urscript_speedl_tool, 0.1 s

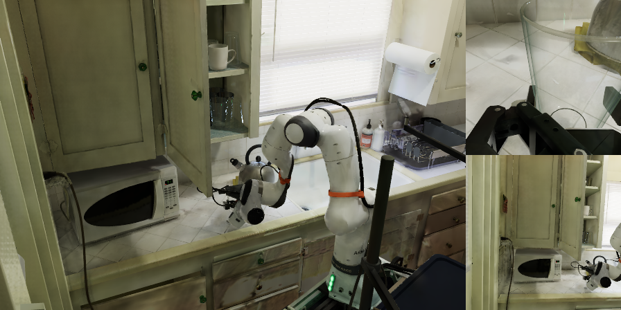R 11 1067 1720, -23 36 91, 97 0 24, 74. Camera 1142, 0 43 90, 100 0 0

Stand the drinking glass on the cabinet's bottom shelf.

speedl(in_tool([-0.004, 0.003, 0.001, 0.00, 0.00, 0.00]), a=5)
rq_move(160)
